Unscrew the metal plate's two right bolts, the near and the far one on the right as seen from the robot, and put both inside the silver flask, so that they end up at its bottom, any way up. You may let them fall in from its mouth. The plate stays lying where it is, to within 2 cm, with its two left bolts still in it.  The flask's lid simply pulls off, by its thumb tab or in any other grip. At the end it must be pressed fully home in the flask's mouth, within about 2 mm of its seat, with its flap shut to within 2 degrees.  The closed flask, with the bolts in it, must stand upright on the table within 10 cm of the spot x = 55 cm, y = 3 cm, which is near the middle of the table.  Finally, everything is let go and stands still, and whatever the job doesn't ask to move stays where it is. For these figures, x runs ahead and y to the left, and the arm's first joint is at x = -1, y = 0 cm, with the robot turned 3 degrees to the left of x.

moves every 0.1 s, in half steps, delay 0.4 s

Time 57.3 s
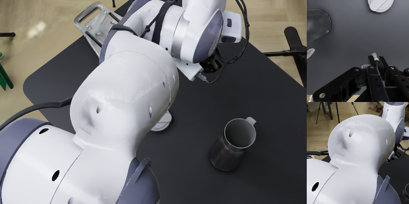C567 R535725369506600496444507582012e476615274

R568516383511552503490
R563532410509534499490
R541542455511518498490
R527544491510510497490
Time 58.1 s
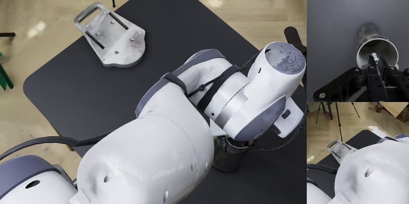C567 R555724326498600496503504600012e475607257

R521498532508502498490
R521498532508502498490
R519498528506502499490
R518500522
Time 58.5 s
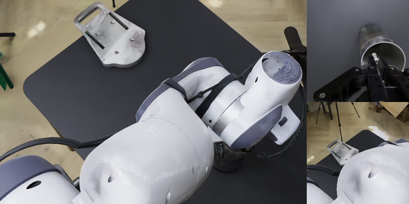C567 R555727325498600496504504600012e475607257

R514500515
R510500508
R506500503
hold
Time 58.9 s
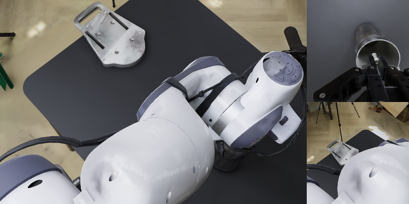C567 R556727327499600500505500600012e476607258

hold
R496498498
R495498496
R495498496
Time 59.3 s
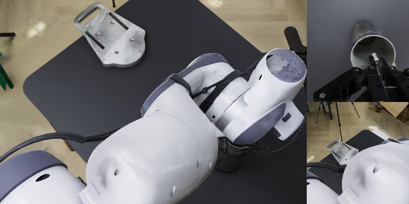C567 R558727329500600500505500600012e477608259

R495498496
R495498496
R495498496
R495498496
R495498496500500500518
R496498498500500500518
R496498498500500500518
R496498498500500500509
R496498498
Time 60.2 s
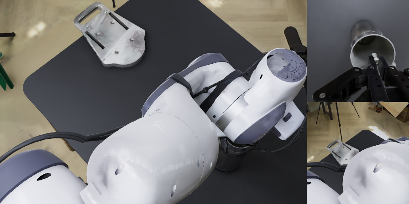C567 R558727329500600500505500600012e477608259

R496498498
R496498498
R496498498
R496498498
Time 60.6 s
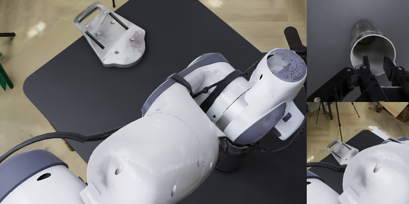C567 R558727329499600500505500600030e477608259

hold
hold
hold
hold
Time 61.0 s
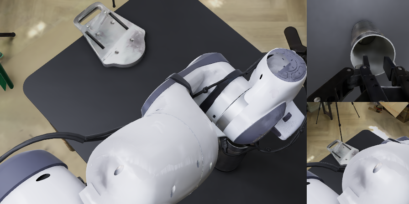C567 R558727329499600500505500600030e477608259

hold
hold
R494484506
R484466512
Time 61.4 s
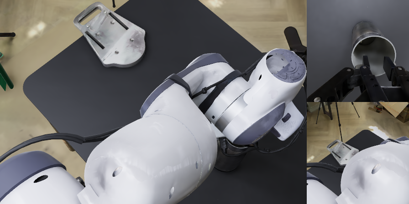C567 R557727329499600500505500600030e476607259

R446460534
R410460556
R373478575499502498520
R353496585499502498520
R351530581496502498517
R361558575498504497508
R385594568500504496500
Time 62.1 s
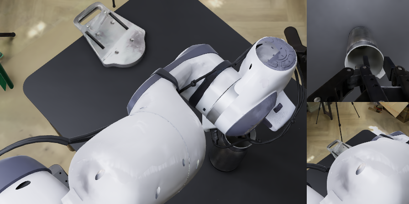C567 R549722334499600501504499600032e473606257

R403622564500504496500
R423650559500504496500
R434668557
R448678554
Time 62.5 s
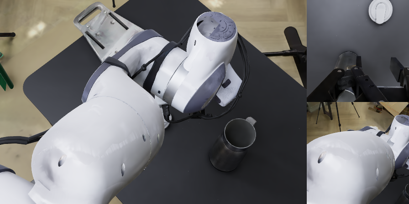C567 R525725347498600500503500600050e468605259

R456684551
R472670542
R485656537
R500620535
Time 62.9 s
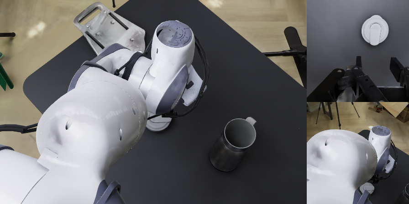C567 R510744354498600499503501600050e469609268

R510592533
R516558530
R516534528
R515518526
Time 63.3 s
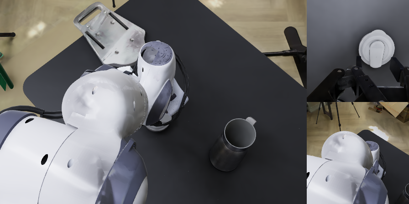C567 R503767356498600499504501600050e473618281

R514512524
R513512522
R510514517
R506514510
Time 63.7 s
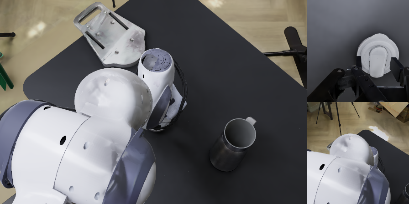C567 R503775357498600499504501600050e475623287

R503510505
R501504502
hold
R500496500
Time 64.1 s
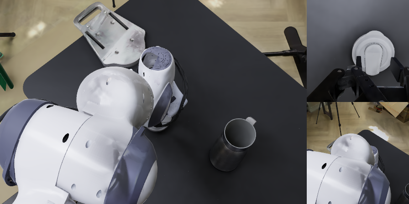C567 R505775360499600500505500600050e476624287

R499494498
R499496498
R498496497
R498496497
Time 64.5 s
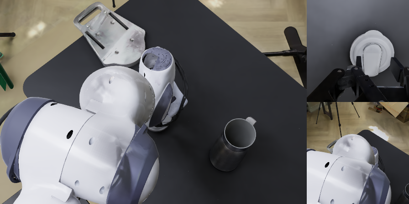C567 R505777360500600500505500600050e477626289

R498496497
R498496497
R498496497
R499512498500498500500
R499528498
R500540500500496500500
R500550500
R501550502
R503544505
R504532507
R506522510
R506514510
R505512509
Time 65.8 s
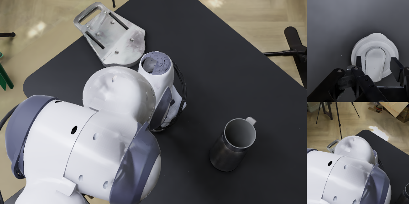C567 R504781359499600500504501600050e477628290

R505512509
R504512507
R504512507
R503510505
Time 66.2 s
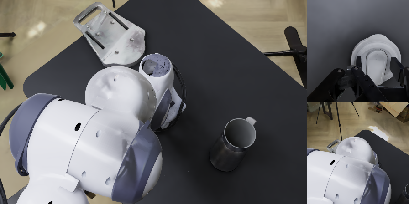C567 R504783360499600500504500600050e478630292

R502506503
hold
hold
hold
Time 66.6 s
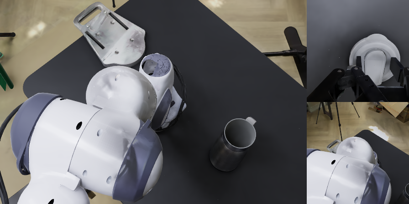C567 R505784360500600500504500600050e478630292

R499498498500500500460
R499498498500500500460
R499500498500500500460
R497502499500500500463
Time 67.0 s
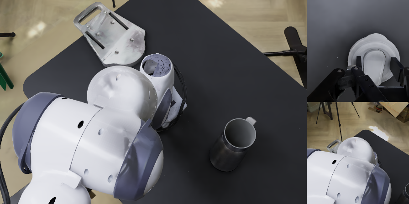C567 R505785361500600500503500600050e478631293

R495498496500500500466
R495498496500500500466
R495498496500500500466
R495498496
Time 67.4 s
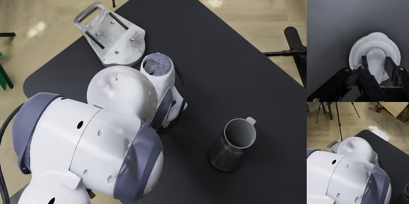C567 R505784361500600500503500600034e478631293

R495498496
R495498496
R495498496
R495498496
R495498496
R495498496
R495498496
R495474496
R495450496
R498434497
R500422496
R502436492
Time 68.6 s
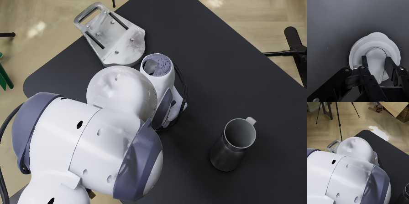C567 R505784361500600500503500600034e478630292

R500454488
R499472487
R499482487
R498486489
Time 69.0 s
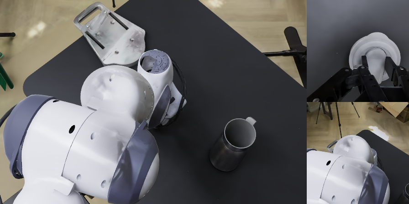C567 R505779362501600501502499600034e476627290

R500486493
R502488496
R502492499
hold
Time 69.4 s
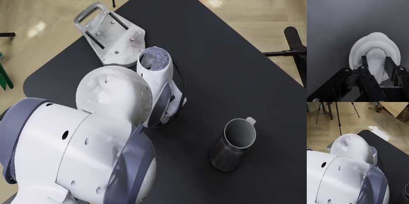C567 R505776361501600501502499600034e475625288

hold
hold
hold
hold
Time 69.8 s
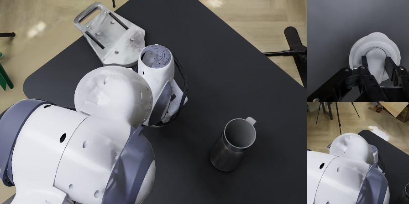C567 R505774360500600500503500600034e475624287

hold
hold
hold
R503478501
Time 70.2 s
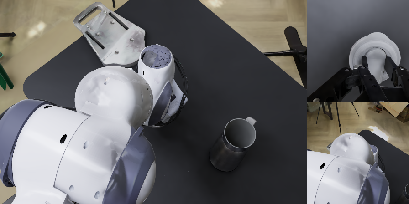C567 R505774360500600500503500600034e475623286

R503456501
R513408495
R521366488
R534334475
R541316464
R549314453
R553318448
R565332441
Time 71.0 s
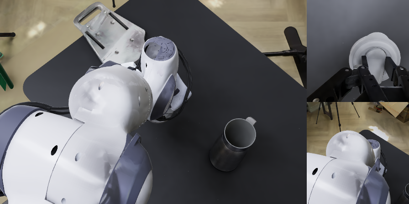C567 R507763360500600500503500600034e474619281

R579344437
R603374427
R624398422
R642442418
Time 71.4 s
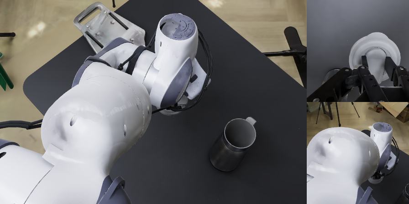C567 R515736355500600500503500600034e469608266

R653476417
R646512425
R636534436
R601552463
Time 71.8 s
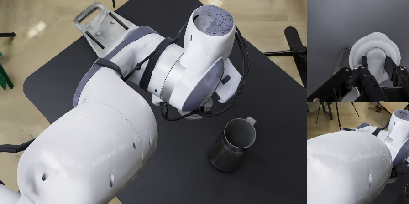C567 R530716344500600500503500600034e466603254

R575564489
R547558509
R533548520
R528528520
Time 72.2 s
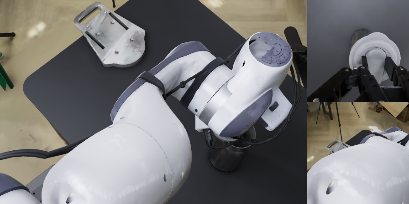C567 R549716329499600500503500600034e469604252

R526514520
R526506520
R526502520
R525502518
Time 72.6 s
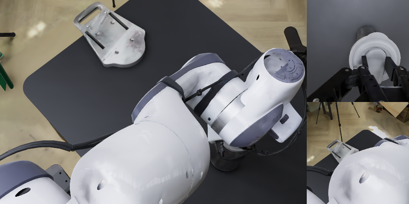C567 R554724326498600499503501600034e474606256

R523504519
R521506516
R515506510
R509506507
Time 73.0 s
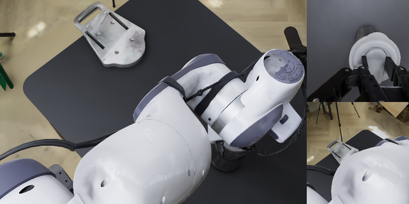C567 R554724327498600499503501600034e474606256

R504502502
hold
R499496498
R496496498
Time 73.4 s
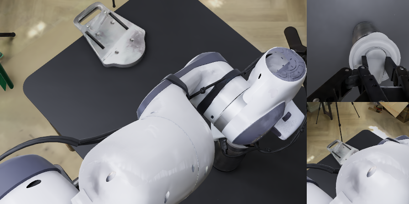C567 R557725329500600500503500600034e475607258

R496498498
R496498498
R496498498
R496498498
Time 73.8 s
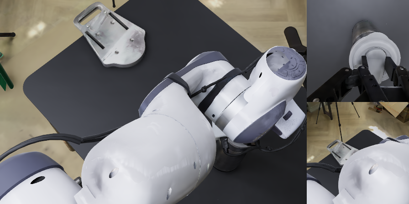C567 R557725329500600500503500600034e476607258

R496498498
R496498498
R496500498
R495502496
R495504496
R495506496
R495508496
R495510496
R496512498
R496514498
R497512499
R497512499
R498510501
R500510500
R500510500
R500510500
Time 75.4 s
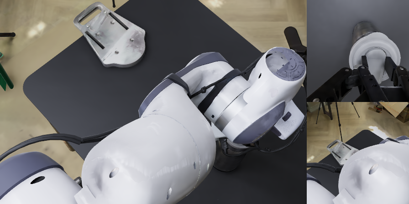C567 R557726329499600500503501600034e476607258

R500510500
R500506500
R500506500
R500506500
R500506500
hold
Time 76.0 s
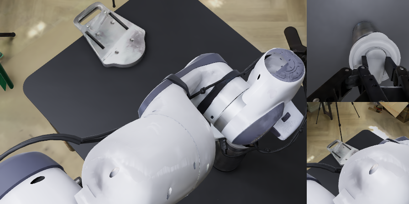C567 R557726329500600500503500600034e476607258

hold
R500496500
R500494500
R500494500
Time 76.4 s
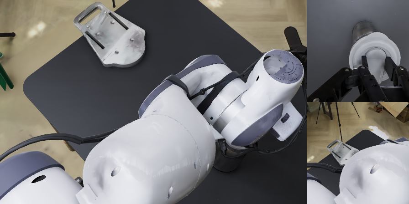C567 R557727329500600500503500600034e476607259

R500494500
R501500502
R501504502
R501508502
R501512502
R501518502
R501522502
R501518502
R500514500
R500512500
R500512500
